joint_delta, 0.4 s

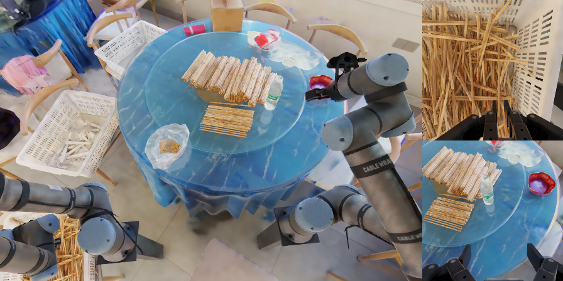R joints -72 -53 -113 -77 83 17, 370 -450 417, 47 2 -88, -2 -100 -3, 88. L joints 22 -109 -153 -8 90 97, 13 714 -84, 0 0 -100, 26 -97 0, 16. Camera -139 -17 1063, 50 -3 -87, -9 -100 -2

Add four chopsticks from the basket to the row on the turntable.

L520274504722500520501
